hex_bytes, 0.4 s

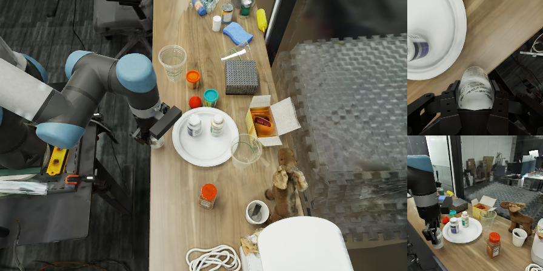R -128 736 369, 0 100 -1, -62 -1 -78, 43. Camera 827, 2 89 45, 100 -3 0

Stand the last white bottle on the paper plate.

8067F980E800800800F59
